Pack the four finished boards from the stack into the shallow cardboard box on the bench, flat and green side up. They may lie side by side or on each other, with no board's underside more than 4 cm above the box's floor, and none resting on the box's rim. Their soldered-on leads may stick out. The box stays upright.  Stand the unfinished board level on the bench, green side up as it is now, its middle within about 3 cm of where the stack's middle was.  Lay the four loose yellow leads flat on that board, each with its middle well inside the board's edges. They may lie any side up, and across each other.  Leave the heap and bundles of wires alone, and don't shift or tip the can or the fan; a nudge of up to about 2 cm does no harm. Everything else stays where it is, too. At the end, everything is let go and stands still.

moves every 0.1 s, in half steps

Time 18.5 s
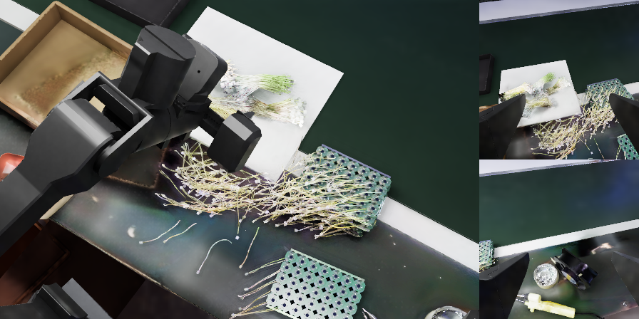C566 R582678266554564555573498432086 L497678346551565557574501433087

L506506499502504504500
L526524497504514517500
L551550493508526535500
L574574486513538550500
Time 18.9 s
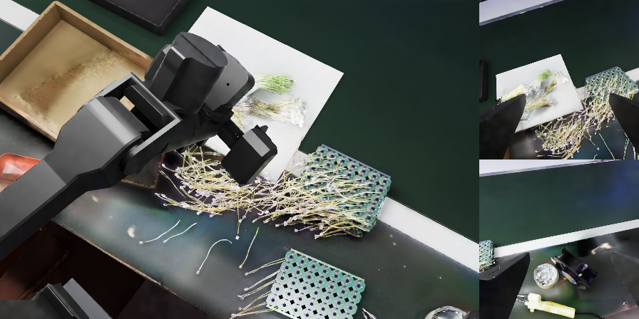C566 R582678266554564555573498432086 L504685344547571553563515424087

L588588471518550560500
L595602456521560567500
L595606444523566569500
L585608435525566569500
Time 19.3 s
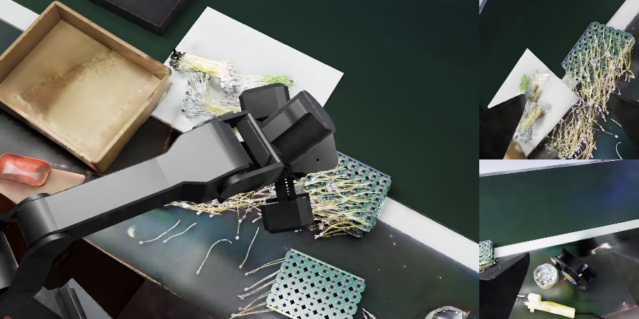C566 R582678266554564555573498432086 L519704336535582546519542411087

L574600431525564563500
L559586434522558555500
L542564446518546540500
L524536466512528523500
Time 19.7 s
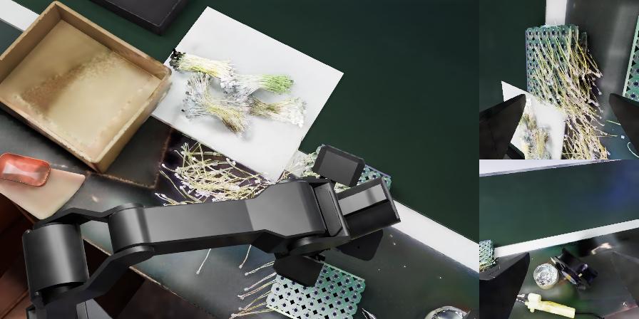C566 R582678266554564555573498432086 L531723322521586547462551423087

L509514487505510509500
hold
hold
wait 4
L503508508502500500478
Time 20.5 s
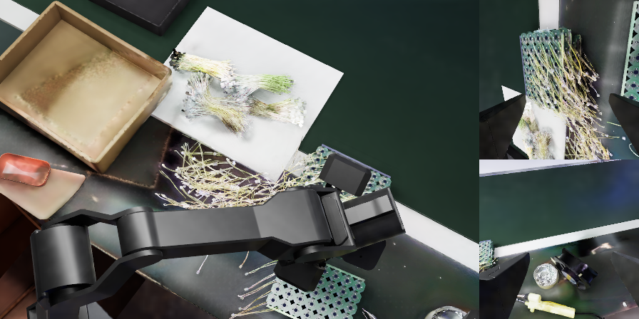C566 R582678266554564555573498432086 L532724321521586547459552425080

L504516515502500500478
L506520519502500502491
L508520519502500502487
L508520519504498500474
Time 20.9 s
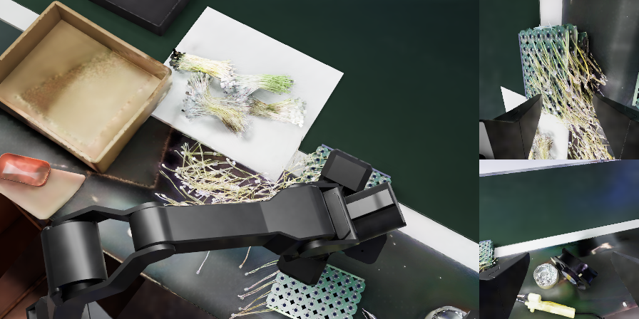C566 R582678266554564555573498432086 L533727325520585549460552425042

L506518517502498500490
L506520517502500500494
L506522519502500500481
L506518515
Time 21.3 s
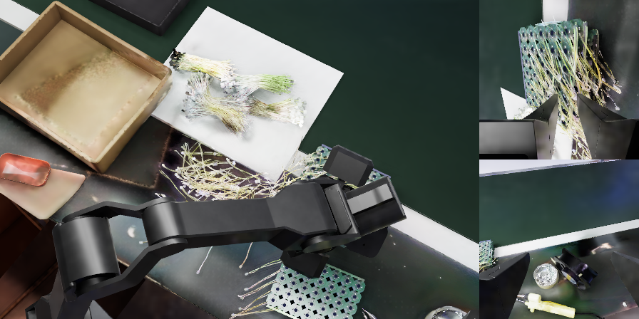C566 R582678266554564555573498432086 L534731329520584550460554426024

L505518513500500500507
L507520513
L505522511500500502492
L503520506500500500491
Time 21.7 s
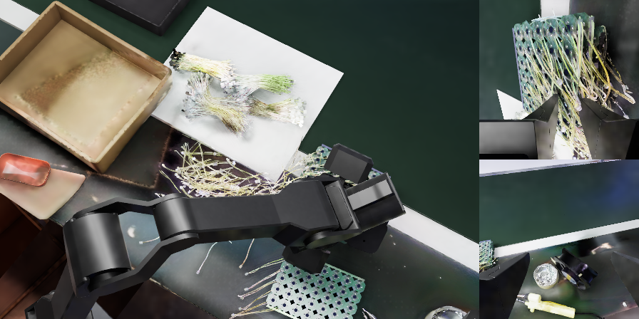C566 R582678266554564555573498432086 L535735331519584550460553425019

L502510502500500500482
L498506500500500500485
L498506500500500502488
L498506498500502502489
L498506500500500502489
L498494500
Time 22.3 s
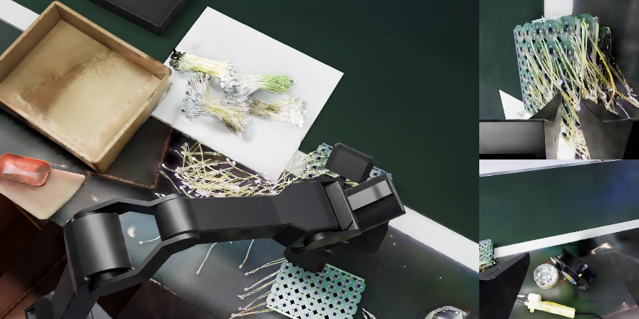C566 R582678266554564555573498432086 L536735331520583551461555426012

L500480500
L500480500
L504478502
L505474507
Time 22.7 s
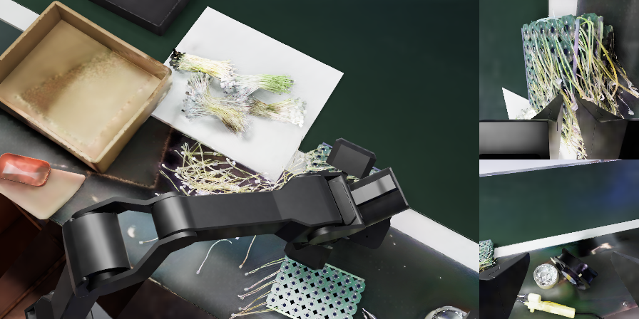C566 R582678266554564555573498432086 L535732332519584551460554426009

L505476507
L505478509500502500493
L507474511500502500493
L507478509500500500494
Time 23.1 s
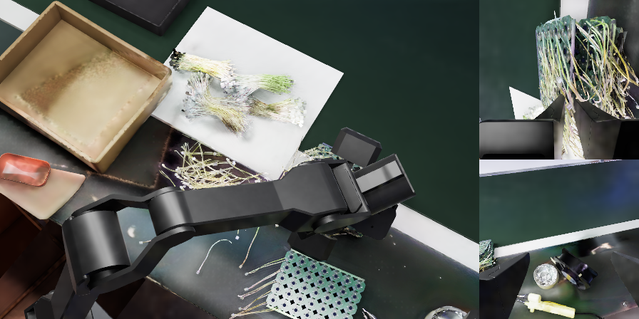C566 R582678266554564555573498432086 L537727334519584550460553426006

L509478511500500498495
L511478513500500500495
L508480515
L511480513
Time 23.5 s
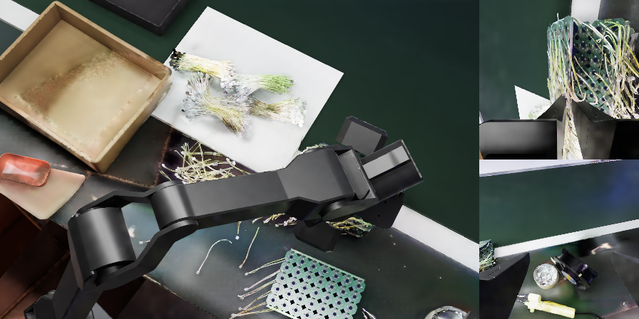C566 R582678266554564555573498432086 L538724336519585550460553425003

L510478517
L510480515
L507476511
L507474509
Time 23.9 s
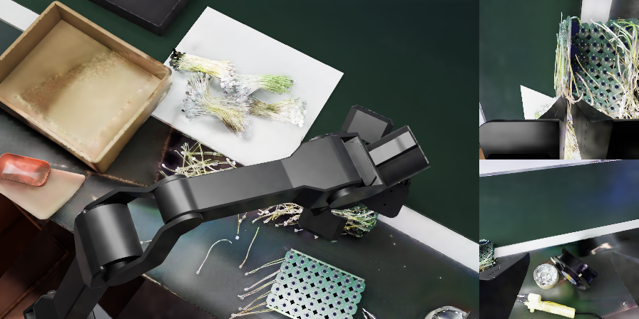C566 R582678266554564555573498432086 L540720339518585550460553425002

L507470509
L505468507
L502466502
L500466502
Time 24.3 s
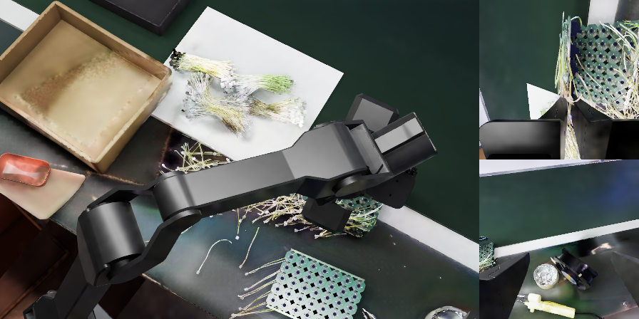C566 R582678266554564555573498432086 L540715340518585550460553425001

L500466502
L502464500
L502466498
L502478500
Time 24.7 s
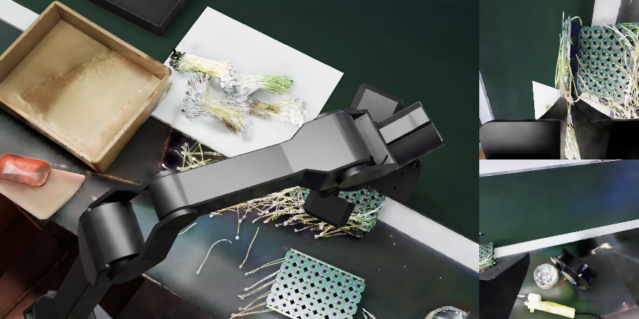C566 R582678266554564555573498432086 L540709340518585550460553425001

L502490500
L502496500
L502496500
L502494500
L500496502
hold
